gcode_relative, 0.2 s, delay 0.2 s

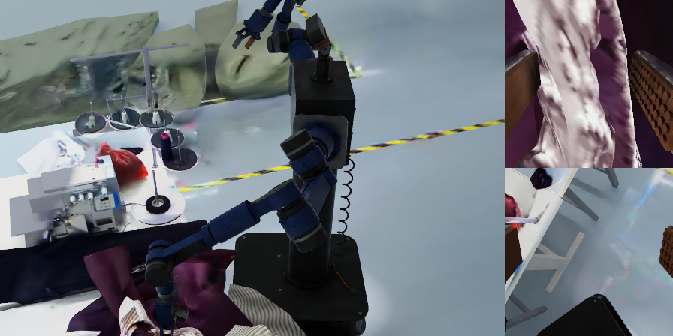R 246 -513 463, 56 -4 -83, -55 -76 -34, 75. L 399 657 89, 1 0 -100, 4 100 0, 53. Base. Camera 149 1747 1417, 2 -83 -56, -100 -2 0

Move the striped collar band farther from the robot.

T2 G91 G1 X-0.8 Y-0.3 Z-2.1 A0.0 B0.2 C0.0 S22.5
